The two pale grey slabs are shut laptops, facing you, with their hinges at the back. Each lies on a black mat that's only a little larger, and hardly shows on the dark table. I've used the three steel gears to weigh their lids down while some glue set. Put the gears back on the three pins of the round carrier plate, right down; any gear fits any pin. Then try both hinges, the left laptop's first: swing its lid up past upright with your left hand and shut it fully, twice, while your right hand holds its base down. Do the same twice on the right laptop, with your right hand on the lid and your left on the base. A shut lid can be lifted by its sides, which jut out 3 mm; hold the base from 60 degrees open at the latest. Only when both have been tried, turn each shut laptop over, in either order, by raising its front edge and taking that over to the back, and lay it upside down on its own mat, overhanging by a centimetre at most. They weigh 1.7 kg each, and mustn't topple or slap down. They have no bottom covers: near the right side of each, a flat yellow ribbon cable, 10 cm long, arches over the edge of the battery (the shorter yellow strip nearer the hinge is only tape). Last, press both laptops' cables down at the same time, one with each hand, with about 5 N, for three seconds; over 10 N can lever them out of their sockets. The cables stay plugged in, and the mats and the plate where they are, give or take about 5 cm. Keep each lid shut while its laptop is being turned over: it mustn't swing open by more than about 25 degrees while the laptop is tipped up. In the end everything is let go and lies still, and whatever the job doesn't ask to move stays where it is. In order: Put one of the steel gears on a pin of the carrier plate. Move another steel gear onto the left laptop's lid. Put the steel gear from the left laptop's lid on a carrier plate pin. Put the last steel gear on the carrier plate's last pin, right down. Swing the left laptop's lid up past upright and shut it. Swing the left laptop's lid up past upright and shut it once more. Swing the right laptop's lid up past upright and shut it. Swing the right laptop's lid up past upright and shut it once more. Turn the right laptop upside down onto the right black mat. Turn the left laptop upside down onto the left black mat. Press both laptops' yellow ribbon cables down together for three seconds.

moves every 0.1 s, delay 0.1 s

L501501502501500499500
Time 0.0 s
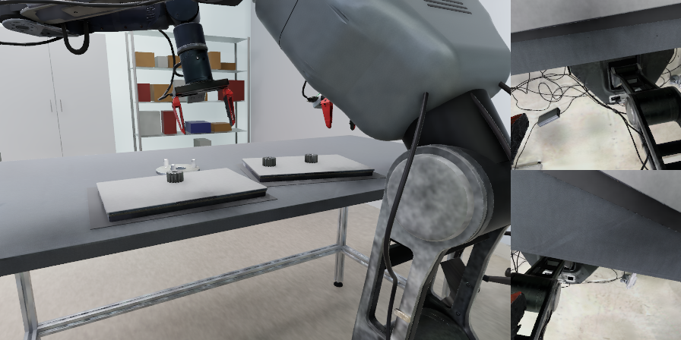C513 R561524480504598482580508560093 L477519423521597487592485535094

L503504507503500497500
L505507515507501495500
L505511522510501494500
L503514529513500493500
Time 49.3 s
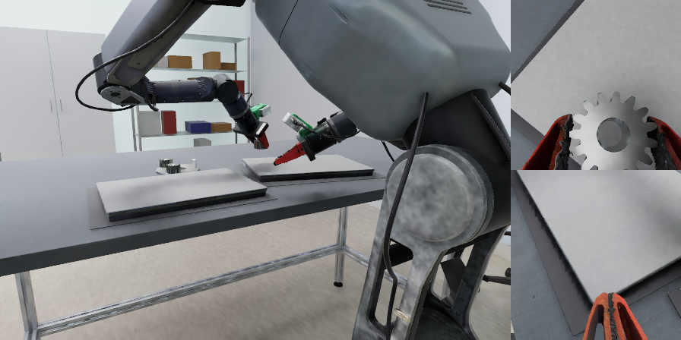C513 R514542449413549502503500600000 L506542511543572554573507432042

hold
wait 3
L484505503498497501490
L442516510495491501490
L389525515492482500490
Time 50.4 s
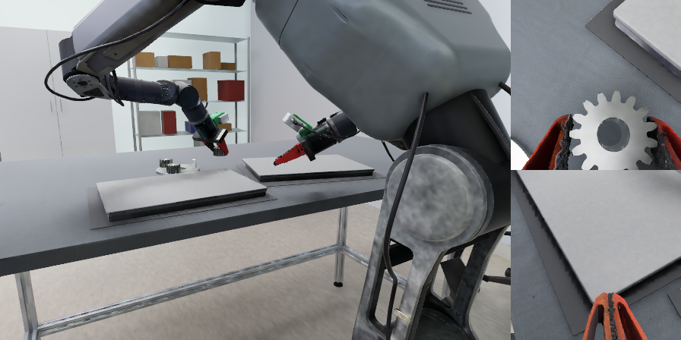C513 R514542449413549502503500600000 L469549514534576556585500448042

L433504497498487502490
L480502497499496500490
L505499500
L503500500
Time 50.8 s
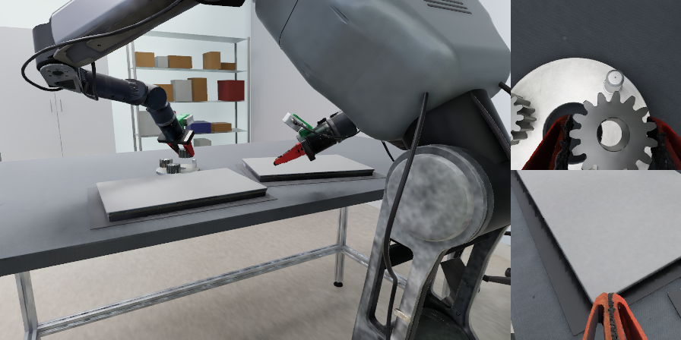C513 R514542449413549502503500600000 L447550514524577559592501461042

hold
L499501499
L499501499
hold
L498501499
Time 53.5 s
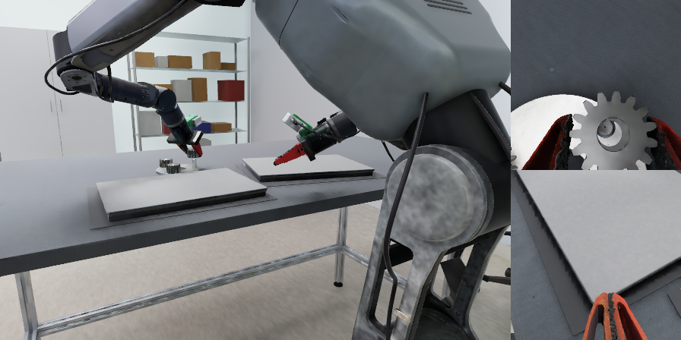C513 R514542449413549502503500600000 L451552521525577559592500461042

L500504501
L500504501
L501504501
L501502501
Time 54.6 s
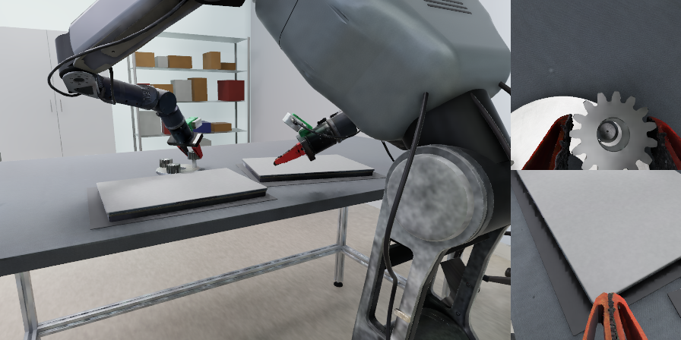C513 R514542449413549502503500600000 L451553522525577559592500460042

L501505500
L500507500
L500507500
L500507499
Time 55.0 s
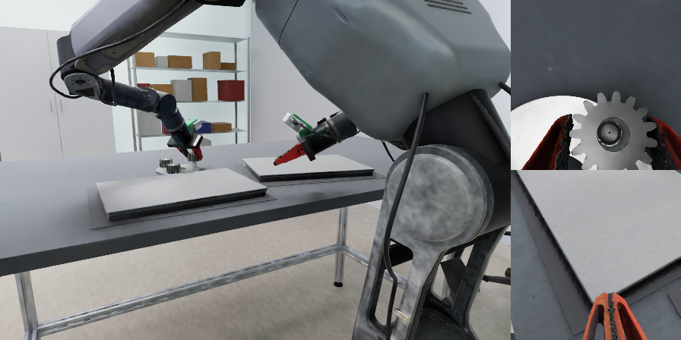C513 R514542449413549502503500600000 L451555522525577559592500461042

L500506499
L500506500
L500506500
L500505500
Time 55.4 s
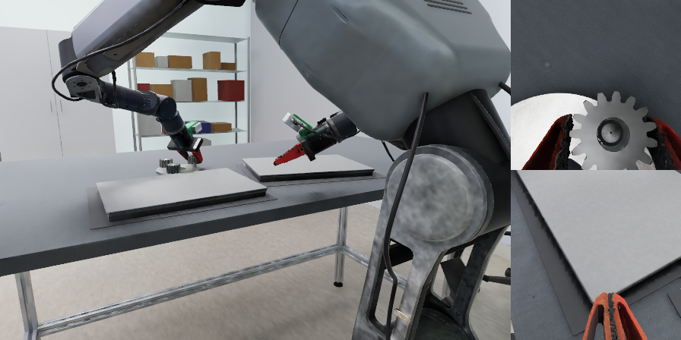C513 R514542449413549502503500600000 L451557522525577559592500461042

L501504500
L501504500
L501503500
L500503500
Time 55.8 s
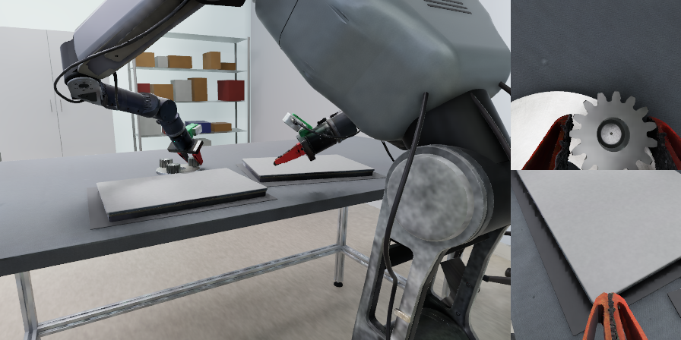C513 R514542449413549502503500600000 L451559522525577559592500461042

L500503500
L500503500
L500503500
L501503500
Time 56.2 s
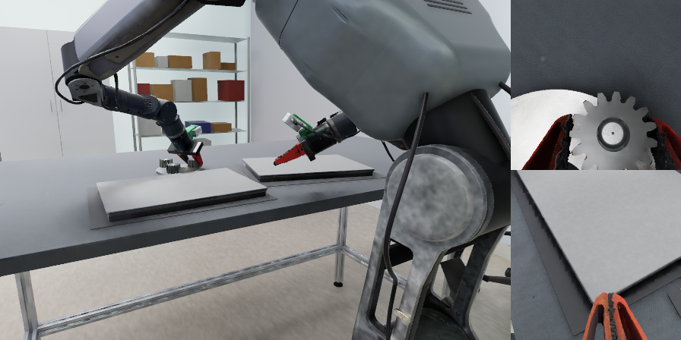C513 R514542449413549502503500600000 L451560522525577559592500461042

L501503500
L500503499
L500504499
L500505499
L500504500
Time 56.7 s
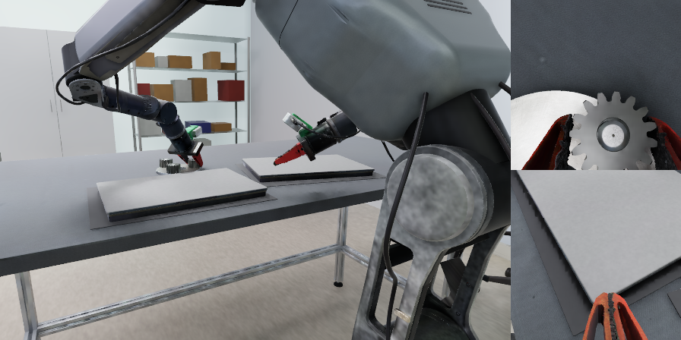C513 R514542449413549502503500600000 L451560523525577559592500460042

L500504500
L500504499
L500504499
L500504499
L500504499
L500504499
L500504499
L500504498
L500504498499500500519
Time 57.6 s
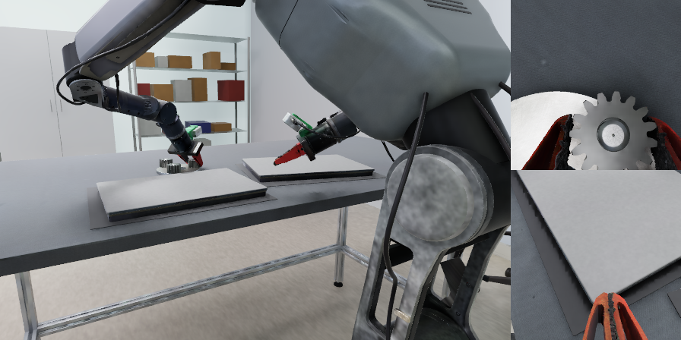C513 R514542449413549502503500600000 L451560523526576559592500460042

L500503498499500500519
L500503498499499500514
L498502497
L499502497
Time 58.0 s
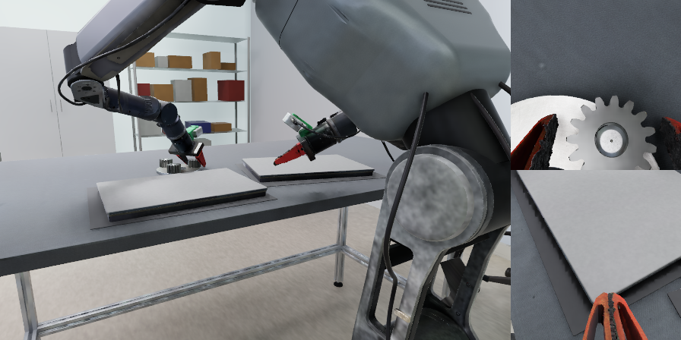C513 R514542449413549502503500600000 L452560524526576560592500460059

L499502497
L500502498
L499485496502502500516
L498468494506504500516
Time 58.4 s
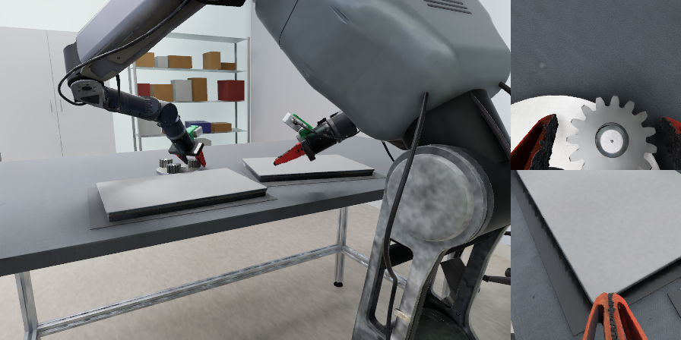C513 R514542449413549502503500600000 L452560523526576559592500460063

L492455488511506500509
L488449484515506500500
L486451478515506500500
L486453476515505501500
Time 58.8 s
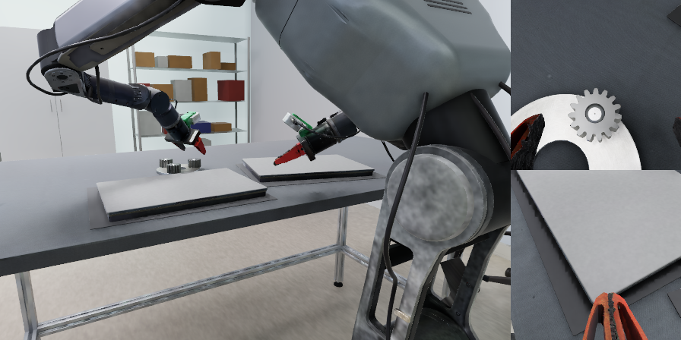C513 R514542449413549502503500600000 L451546517531568566588505453075

L490468487510503501500
L494484496504501500500
L501492503
L501493504
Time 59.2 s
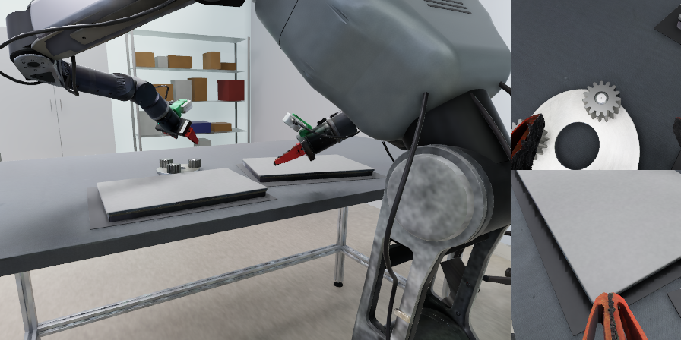C513 R514542449413549502503500600000 L448538511532563571587510451075

L501493504
L502493504
L501495503
L501497502
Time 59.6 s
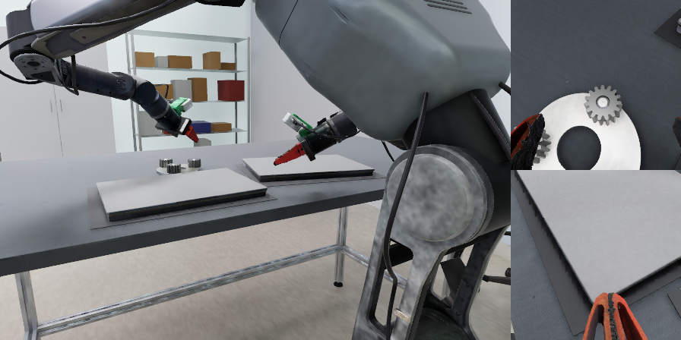C513 R514542449413549502503500600000 L448537512533562572587511451075

L501498501
hold
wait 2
L498501499
L492502497503500500500
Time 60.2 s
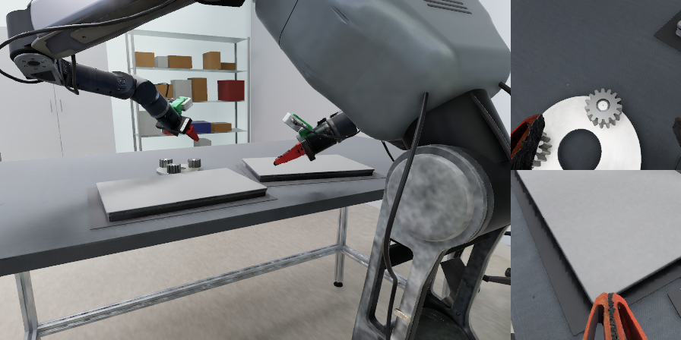C513 R514542449413549502503500600000 L448536512533561572586511451075

L483505492505499500500
L471510485506498502500
L461515477508497503500
L457515470509498503500
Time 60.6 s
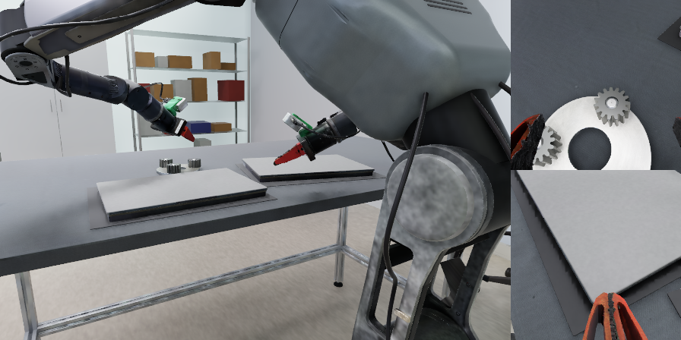C513 R514542449413549502503500600000 L443536510534554577586516451075

L454517460509499504500
L454517451509500506500
L456517440508502507500
L461516431507504508500
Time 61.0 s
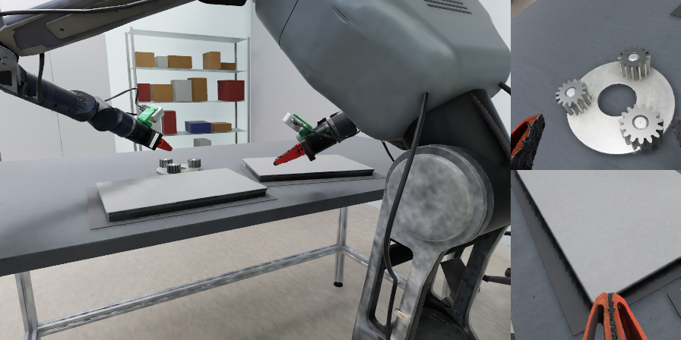C513 R514542449413549502503500600000 L429540495534543584583528452075

L466515423505507508500
L472514416503509508500
L478512412501511508500
L485509409499512507500
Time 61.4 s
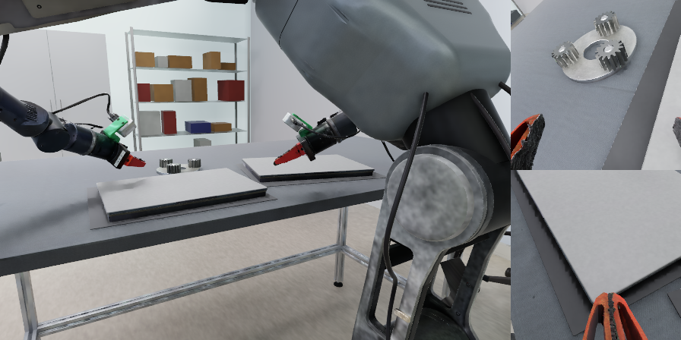C513 R514542449413549502503500600000 L420543467541538583573541445075

L490506410497513506500
L494502413495513504500
L496499419494512503500
L498497427494511502500
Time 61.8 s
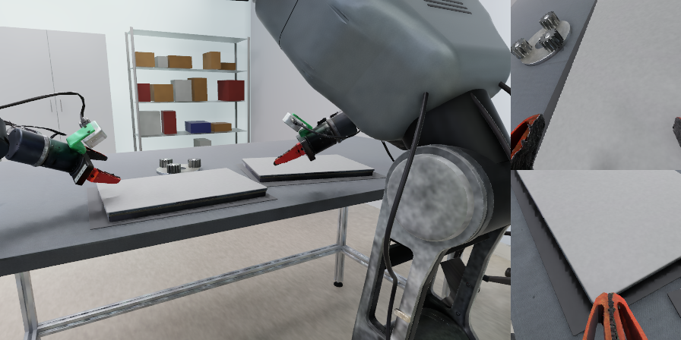C513 R514542449413549502503500600000 L419544434555542572558543431075

L499496439494509502500
L500497454495506501500
L499498471497504501500
L498500486
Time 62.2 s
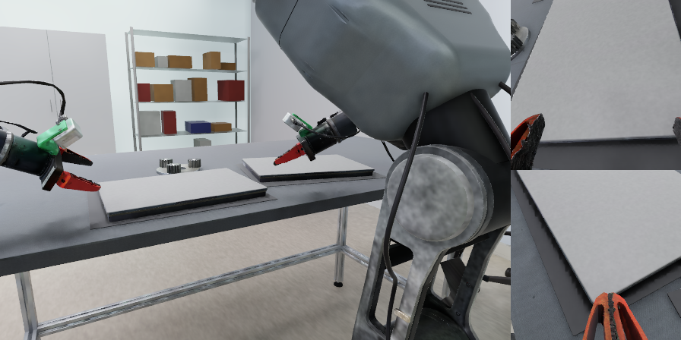C513 R514542449413549502503500600000 L420542414562546563549539422075

L499501495
L499501497
L500501497
L500501498
L500502498
L500501498
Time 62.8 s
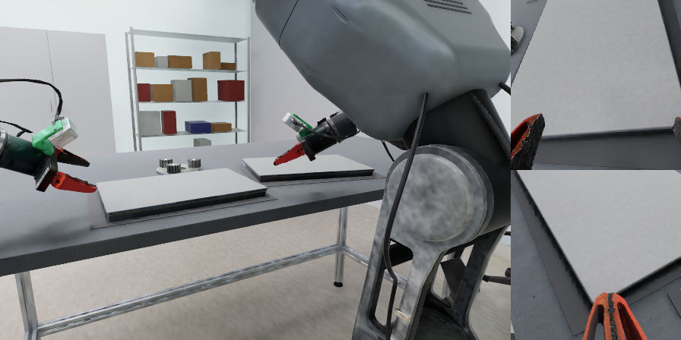C513 R514542449413549502503500600000 L420542412563547562548539422075

hold
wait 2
L498506501498499499500
L497512503497499498500
L498515505496499498500
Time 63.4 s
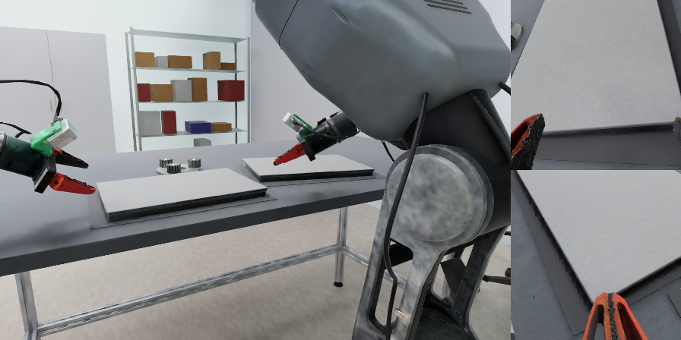C513 R514542449413549502503500600000 L419543411562548562549538421075

L500515506496500497500
L499515506496500497500
L498515506497500497500
L499515507497500497500
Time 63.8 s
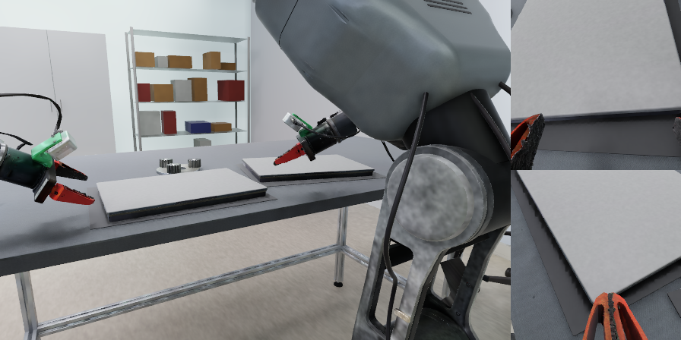C513 R514542449413549502503500600000 L418549412563550559550531419075

L500510505498500498500
L502510504
L503512503
L503515503
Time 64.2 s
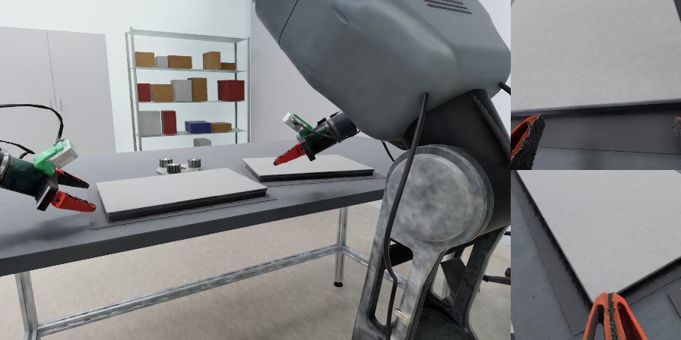C513 R514542449413549502503500600000 L418554414564550558550529419075

L504516504
L503511503
L504505503
L503502503
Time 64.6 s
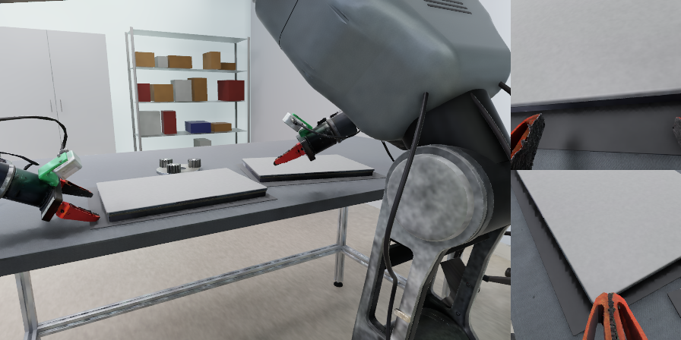C513 R514542449413549502503500600000 L419558414565550558550529418075

L508501505
L512501508500500499500
L514501509501500498500
L512500507
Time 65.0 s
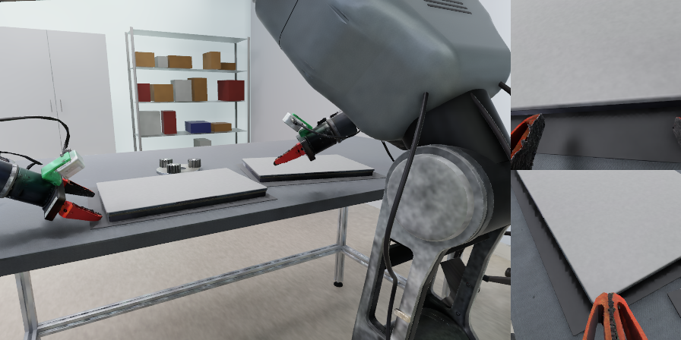C513 R514542449413549502503500600000 L420558415564550558551529419075

L508499504
L506492504501501497500
L504484505501500496500
L503476505501500497500
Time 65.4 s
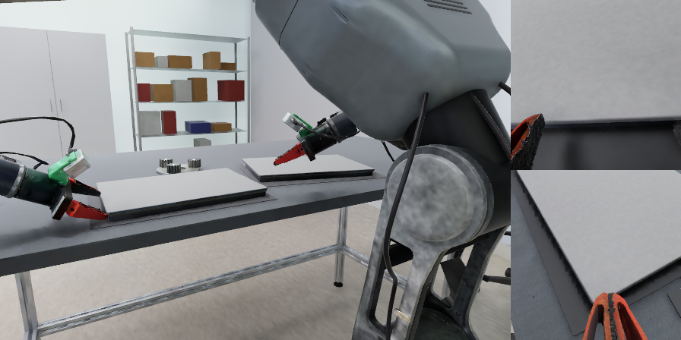C513 R514542449413549502503500600000 L422558416565549558551528419075

L503468506501500497500
L502468507502500497500
L502471508502500497500
L502480507502500497500
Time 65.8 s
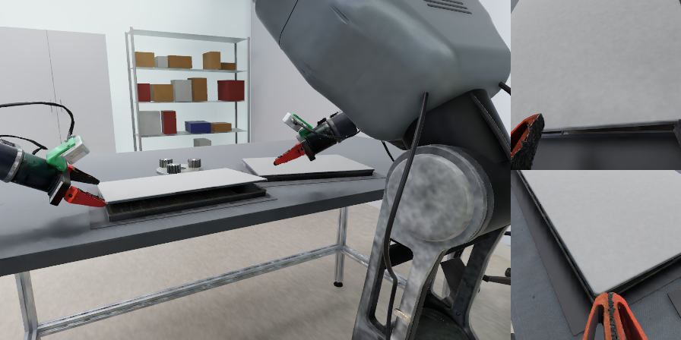C513 R514542449413549502503500600000 L422551416565550557550528418075

L502485506502499497500
L502495505501499498500
L500501505500499500500
L500505504500499501500
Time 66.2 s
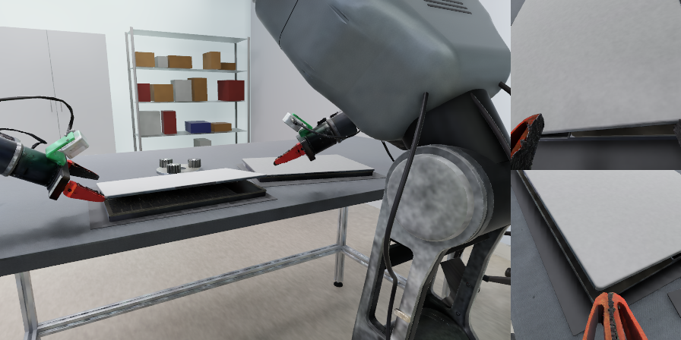C513 R514542449413549502503500600000 L422549417565550557550528418076

L502506506
L506507508
L506503507
L504499504
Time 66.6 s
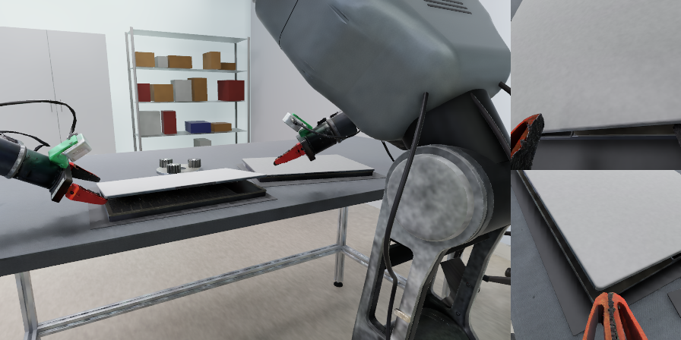C513 R514542449413549502503500600000 L422551418564551558550529419076

L502485505500500498500
L502472508500500497500
L499465510501500497491
L497460512501499496491
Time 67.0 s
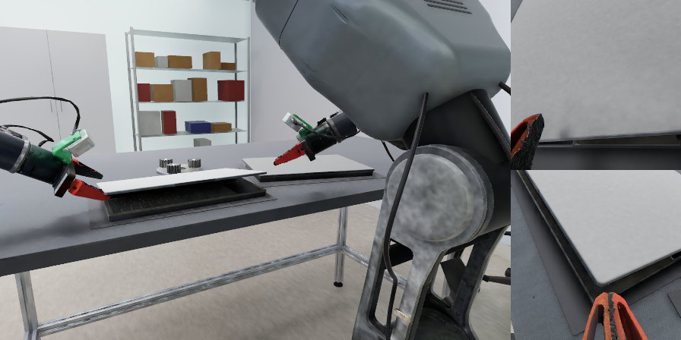C513 R514542449413549502503500600000 L423548419565552556550527418074

L496462515500499496488
L494463518501499497492
L496474516502498498495
L498484513503498499500
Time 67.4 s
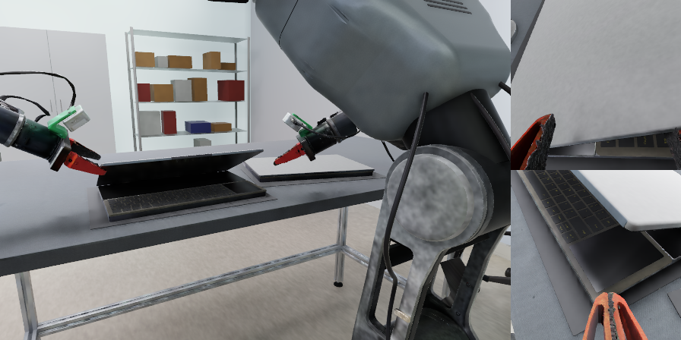C513 R514542449413549502503500600000 L421537421566551554550523417062

L499491509502498499500
L499492508502498498500
L500492509502498498500
L500492509501498498500
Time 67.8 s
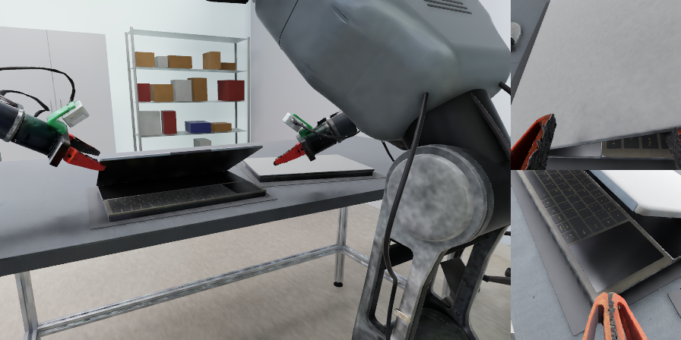C513 R514542449413549502503500600000 L421536422566551555550524417062

L500494507
L501496506
L501497506
L501497505
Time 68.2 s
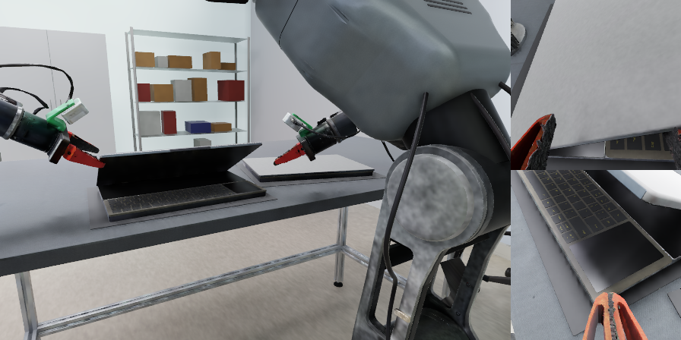C513 R514542449413549502503500600000 L420534422566551555551524417062

L501498505
L501498505
R498506501 L501496506501499499495
R496511502 L500495507501499499495
R495515503 L500494507
R494516504501501499500 L500495507
R494516504 L500495506
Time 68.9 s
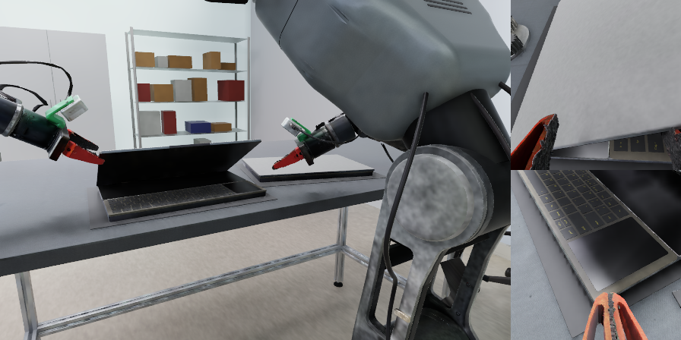C513 R513546449413549502503500600000 L420533423566550556552524418059

R493514502500501500500 L500495506
R493514503 L500495506
R495510502 L501496505
R492508501 L500496506500500499495
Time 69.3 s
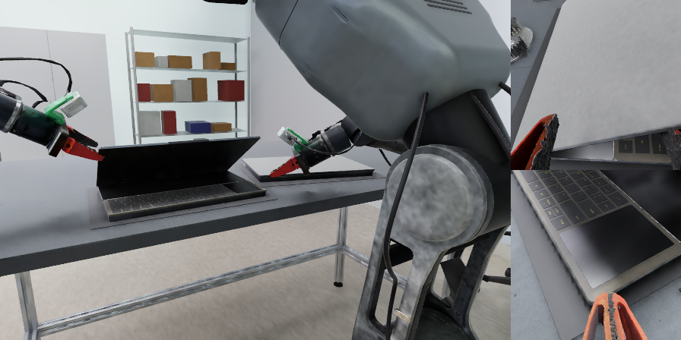C513 R511551450413549503504500600000 L419531424566550556552524418058

R488508501 L500495506
R485508500 L500494507
R484507500 L499495507
R486506499 L499496507
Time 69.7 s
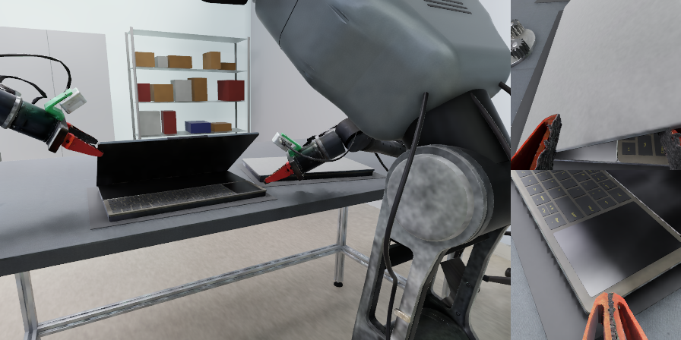C513 R508554450413549504504500600000 L419529425566550556552523418055

R490509501500501500500 L498493509499500500500
R494512502500501499500 L497491511
R499512502501501498500 L496489512500500500489
R502511503500501497500 L496489513500500500489
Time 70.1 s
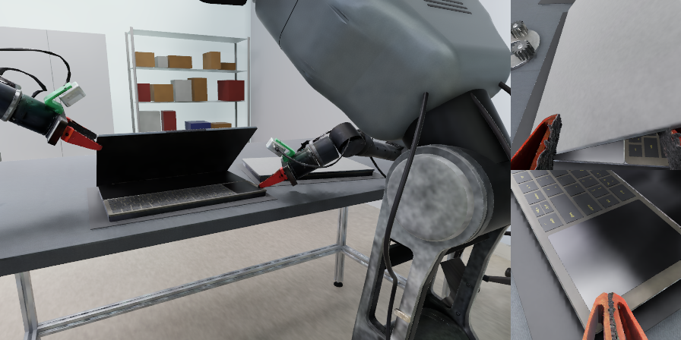C513 R505557450413549504505500600000 L418526427566550555553521418053

R505513504500502496500 L495490514500500500493
R506514505500502495500 L494491514
R506514505500502495500 L494493514500500500487
R506514505501502495500 L494494515499500500487
